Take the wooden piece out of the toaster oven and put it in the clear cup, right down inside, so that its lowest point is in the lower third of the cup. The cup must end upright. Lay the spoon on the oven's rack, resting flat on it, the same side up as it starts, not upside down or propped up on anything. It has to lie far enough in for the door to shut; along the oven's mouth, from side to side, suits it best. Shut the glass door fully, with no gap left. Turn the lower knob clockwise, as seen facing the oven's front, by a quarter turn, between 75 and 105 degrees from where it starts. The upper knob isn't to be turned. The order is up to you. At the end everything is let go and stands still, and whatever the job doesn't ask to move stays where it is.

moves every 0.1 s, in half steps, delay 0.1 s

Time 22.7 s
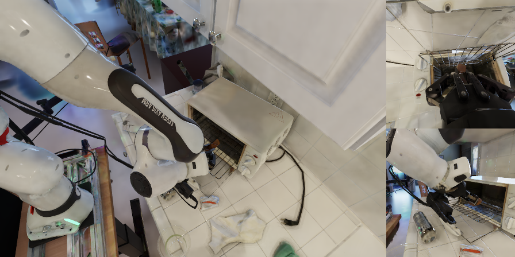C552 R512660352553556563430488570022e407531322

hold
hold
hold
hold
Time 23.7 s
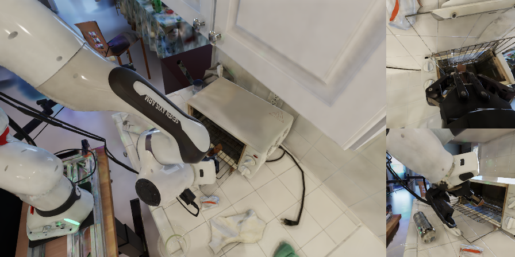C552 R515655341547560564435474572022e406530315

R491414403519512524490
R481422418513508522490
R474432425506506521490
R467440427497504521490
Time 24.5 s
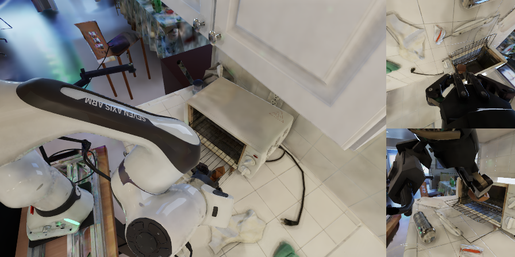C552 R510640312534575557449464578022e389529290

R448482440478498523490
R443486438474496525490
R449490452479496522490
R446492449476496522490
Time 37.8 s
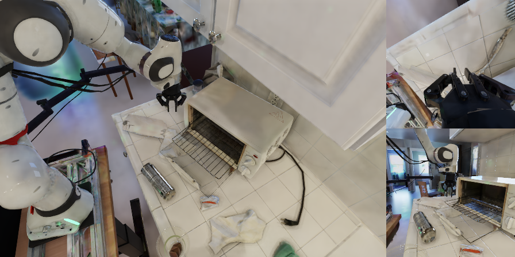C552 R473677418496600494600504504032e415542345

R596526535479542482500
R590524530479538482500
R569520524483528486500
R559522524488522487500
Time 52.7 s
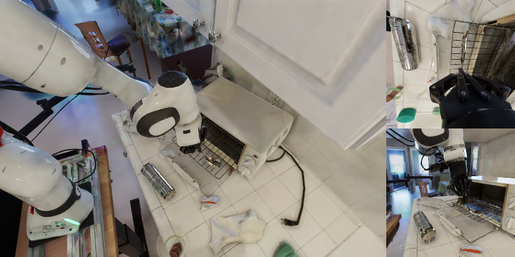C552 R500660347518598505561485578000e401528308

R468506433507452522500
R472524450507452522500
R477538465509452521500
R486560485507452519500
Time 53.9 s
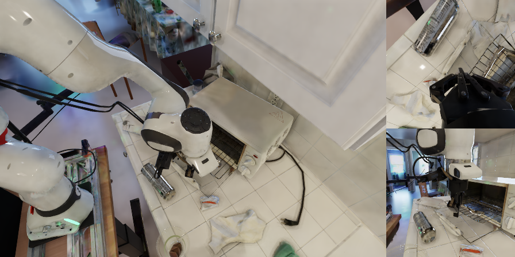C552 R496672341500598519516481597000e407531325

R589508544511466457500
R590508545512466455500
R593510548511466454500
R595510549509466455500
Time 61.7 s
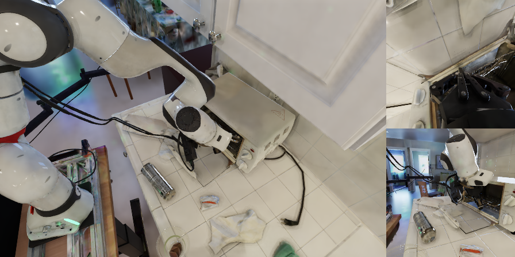C552 R523676371534586538478468592000e418543345

R539488549
R537488542
R534488537
R532488533
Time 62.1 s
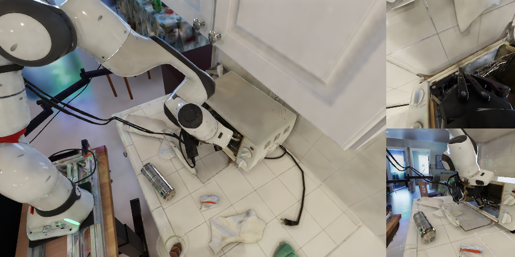C552 R523676374534586538477468592000e418544345

R532488530
R532488530
R532488530
R532488530
R532488530
R532488530
R532488530
R532488530
R532488530
R500500500500500500500
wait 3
R480472483
R460444466500500497500
R453446438495506493500
R446460415491510489500
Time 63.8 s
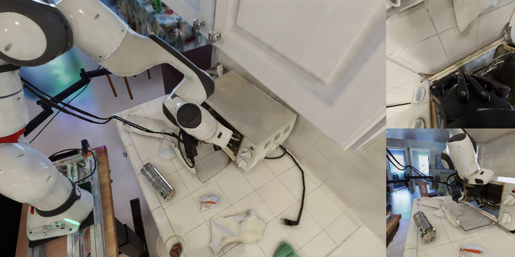C552 R522671371536585538479468592000e416541342

R441484397489512488500
R439514411487510494500
R433524406486508498500
R433522403486506498500
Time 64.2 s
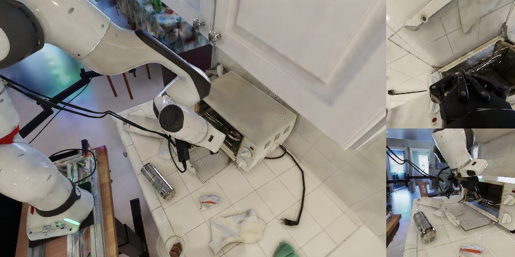C552 R519665362544583535483470594000e411536334

R429516395487504497500
R439514414488502498500
R434510414493500499500
R428508412496498499500
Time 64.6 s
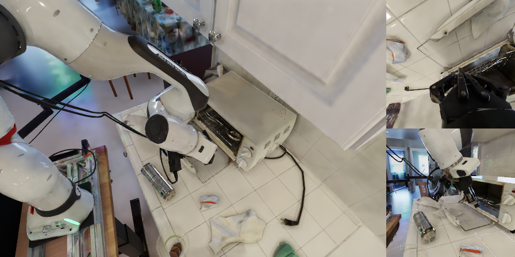C552 R515665351548581532484472595000e409533328

R420508403496496499500
R428510421
R423518424497494497500
R419526423498492496500
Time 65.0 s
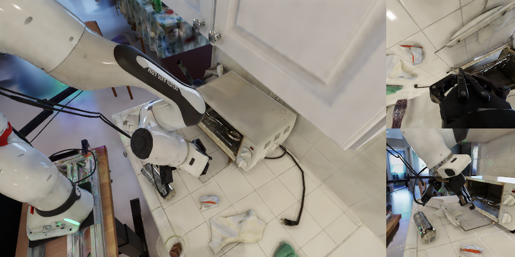C552 R509663341551580533483472594000e405530319

R412536415498490493500
R413550420499488492500
R421554432499490492500
R429556447498490493500
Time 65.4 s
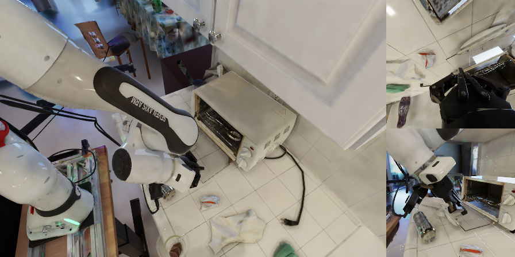C552 R501667331554576536478472593000e403529312

R440552459495492496500
R454554471494494500500
R464554477493496502500
R471554478493496505500
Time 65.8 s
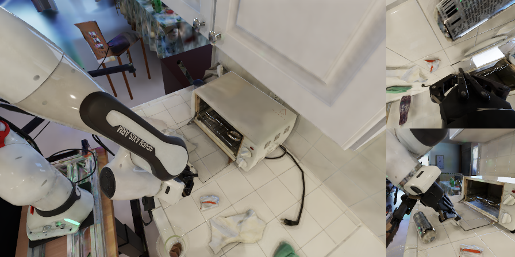C552 R497670329557573538475471592000e403529310

R474558475490498505500
R474560472490498505500
R473560469489498507500
R475558468489498507500
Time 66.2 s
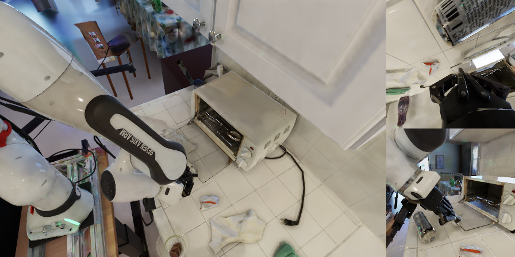C552 R497673330557572539473471592000e405529313

R475554468491500508500
R476546469492500506500
R476540469492500506500
R476536469490500505500
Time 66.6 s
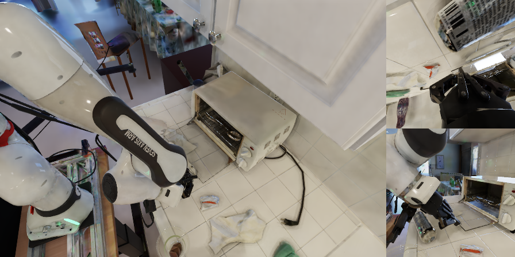C552 R497676329557572540473471592000e407530316

R476532469490500505500
R476532469490500505500
R478532471492500506500
R477528475492500506500
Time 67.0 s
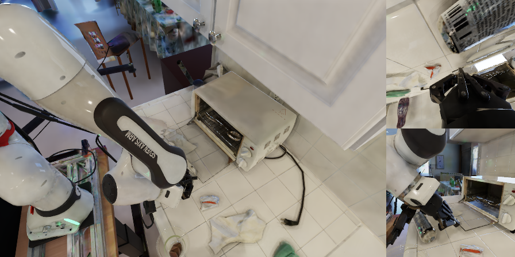C552 R496677327557573538473473592000e408531317

R482522484495500506500
R490512494
R494504500
R499498504
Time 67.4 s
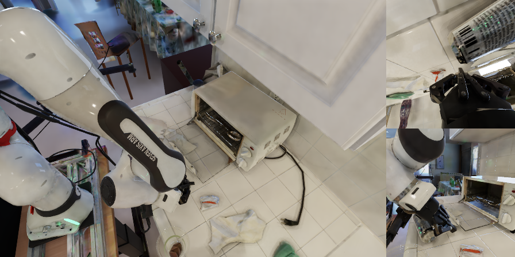C552 R494680325555576536474475593000e410531319

R500496506
R500496506
R500496506
R500496506
R500496503
R500496503
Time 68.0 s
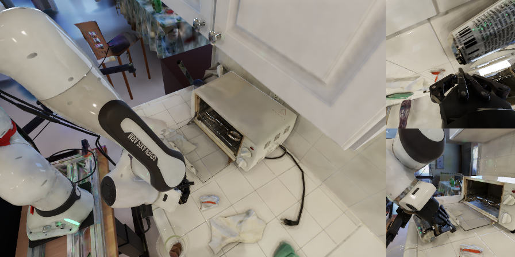C552 R494680325555576536474475593000e410531319

R502496501
R502496501
R508508506
R514522515
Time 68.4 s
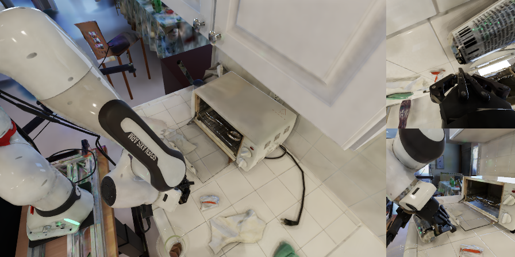C552 R494680326555575536474474593000e410531320

R514522512
R510524506
R528522516
R548518530
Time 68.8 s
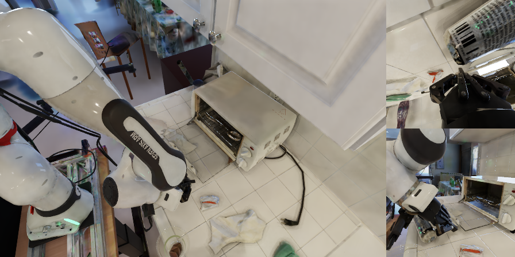C552 R495681328555574538473473592000e411532322

R555504534
R552494534
R500500500500500500500
hold
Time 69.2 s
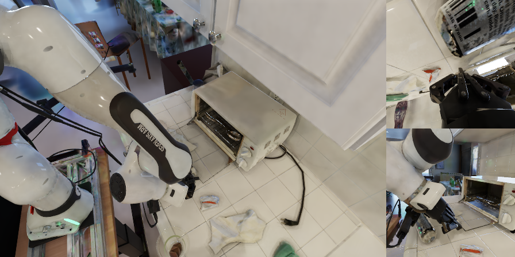C552 R499680330555575538473473592000e412533324

hold
hold
hold
hold
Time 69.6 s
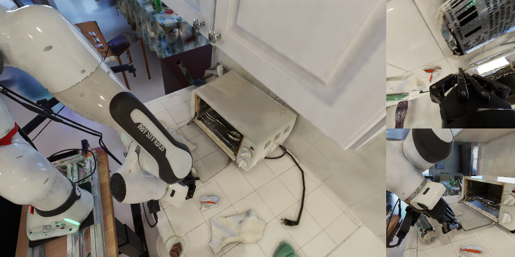C552 R499680330555574538474472592000e412533324

R490508497497498500500
R484514491494498500500
R479518487494500500500
R485520490
R495522493
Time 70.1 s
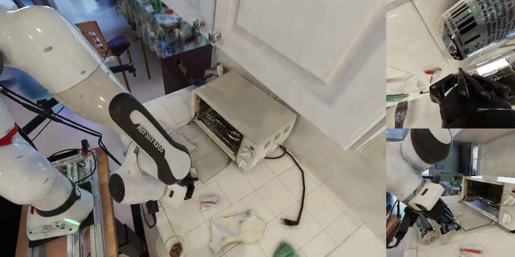C552 R497681329554575538473472592000e412533324

R501520496
R508518497494502498500
R513516498493502499500
R517514501493502499500
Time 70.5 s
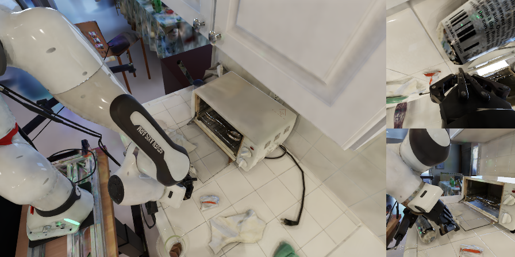C552 R497682330554575539472472592000e412533325

R518512500493502499500
R515512497494504500500
R512514495494504500500
R510514495494504500500
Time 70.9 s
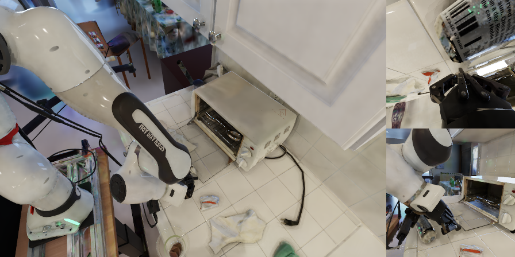C552 R498682331554575539471473592000e413534326

R510514495494504500500
R510514495494504500500
R508512497
R504510498
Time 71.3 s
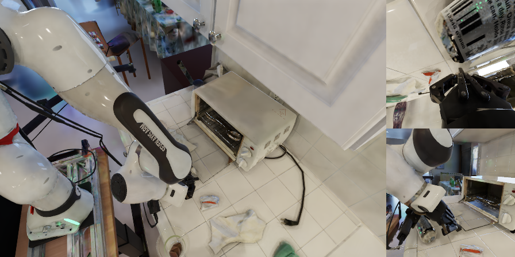C552 R499683330555575538473474592000e413534327

R501508498
R500502497
hold
R500496497
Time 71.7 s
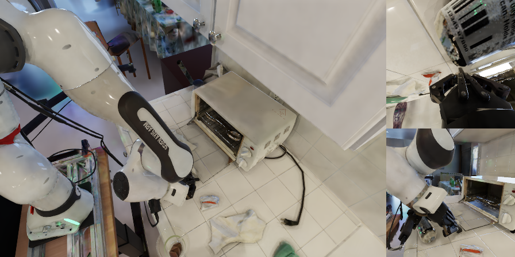C552 R499684330554576536473475593000e415535329

R498496499
R498496499
R498496499
R497496500
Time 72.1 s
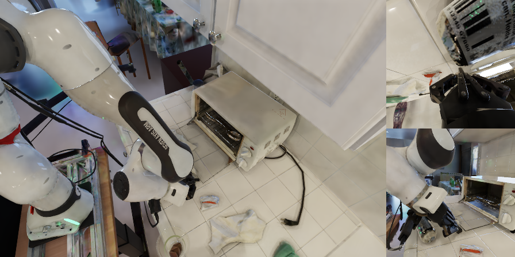C552 R499684330554576536473476593000e415535329

R499494502
R499494502
R499494502
R508492506504502498500
R514490512
R521480515
R526470519
R527444523
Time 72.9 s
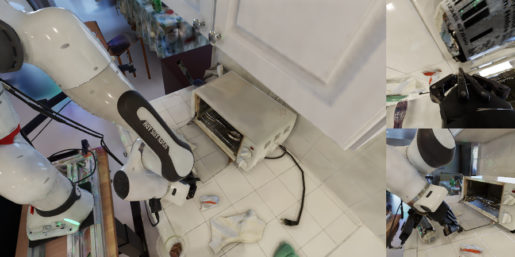C552 R500683330555576535473476593000e413534328

R532416530506502500500
R543390539508496497500
R553368548511490491500
R568362558511480483500
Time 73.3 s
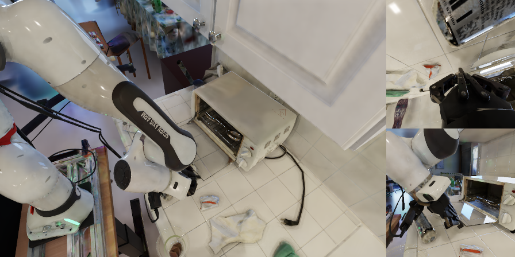C552 R501675331553578533473479594000e409532322

R577362563510472479500
R580378560507464477500
R580398558504458477500
R578420556503458479500
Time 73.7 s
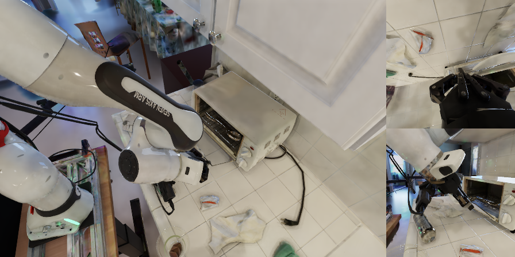C552 R512657338555572542455483588000e403529312

R578436556501456480500
R580450558500458482500
R577464555499460483500
R562482545498468487500
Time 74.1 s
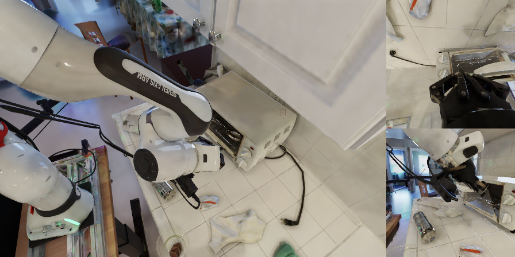C552 R522647345554565553437489577000e403529312

R554498538495472490500
R548508533495474493500
R543510529495476493500
R533514523495480496500
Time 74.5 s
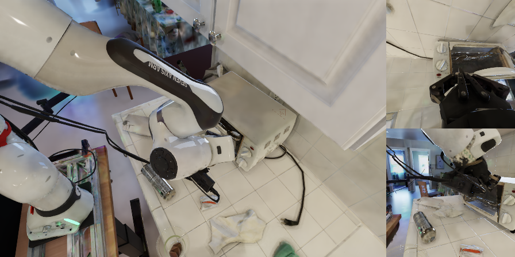C552 R528644350553562558429495570000e407530317

R528516519496482499500
R524516518497484500500
R523518517497484500500
R521518515497484500500
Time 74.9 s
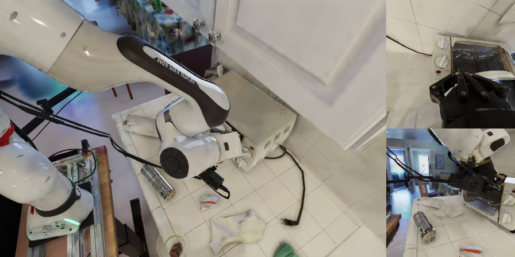C552 R532644352552561560426498567000e409531321

R521518515497484500500
R521518515496484502500
R515520513496486502500e527516523
R509520511497488503500e524512518
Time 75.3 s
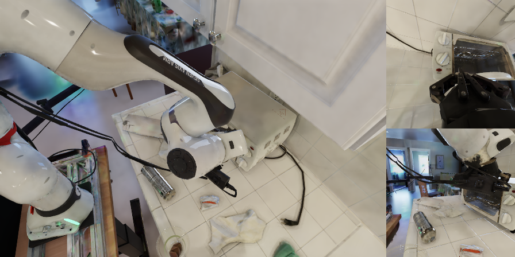C552 R534644353551561561423500564000e411532323

R507518514499490504500
R505518515499492504500
R504518517499492504500
R504518517499492504500
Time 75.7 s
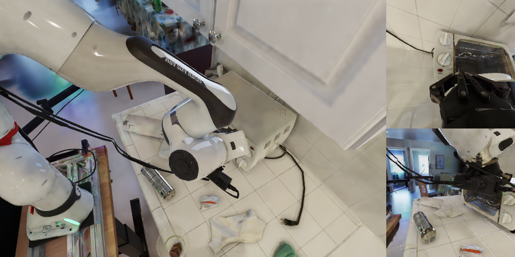C552 R535644352550561561423501563000e412533323

R504518517499492504500
R504516517499494504500
R504516517499494504500
R504516517499494504500
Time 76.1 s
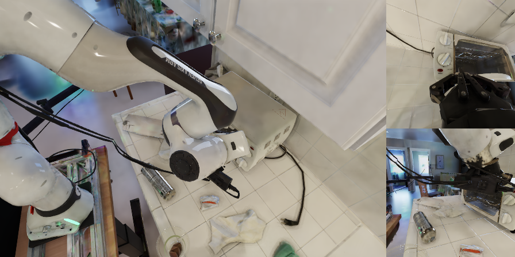C552 R535644352550561562422501563000e412533323

R504516517499494504500
R504516517499494504500
R504516517499494504500
R504516517499494504500
R482532503500500506500
R462548489502506507500
R446558477503510505500
R443576459503518505524
R449586446506524505524
R461574451505522504521
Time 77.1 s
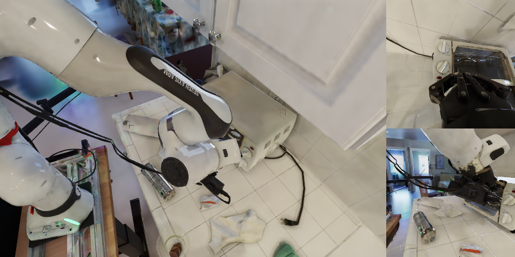C552 R530651348554560559427498568012e412533323

R482578450505524504512
R502582452507528504500
R512584455507528504500
R521588457506526505500
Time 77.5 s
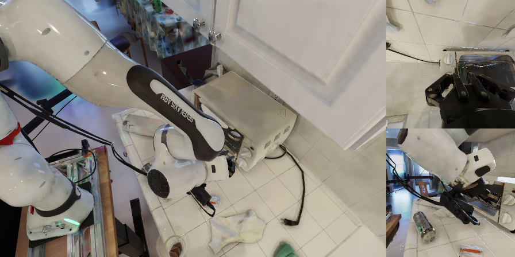C552 R529660341562558552438495578024e416535326

R526586464505524504500
R525568474503518503500
R531548492502510501500
R533532504
